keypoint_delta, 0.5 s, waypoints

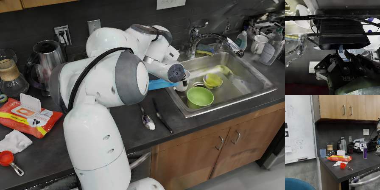R 40 705 957, -25 46 85, -96 -2 -27, 29. Camera 881, 1 70 71, 100 -2 0

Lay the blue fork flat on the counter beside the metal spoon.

R500501502474500492530501508
